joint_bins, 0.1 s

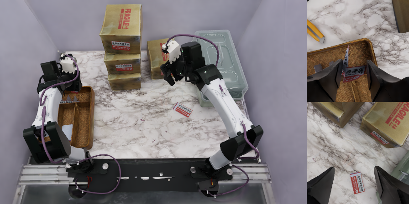R joints 28 92 99 -45 -11 -17, 376 -80 292, 59 54 -60, 73 -68 11, 69. L joints 19 84 66 -27 19 18, 379 392 163, 73 -7 -68, -11 -99 -1, 40. Camera -133 -19 982, 46 1 -89, 4 -100 1

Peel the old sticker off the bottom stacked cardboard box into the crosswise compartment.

127 130 125 123 129 124 218 128 128 128 128 128 128 93
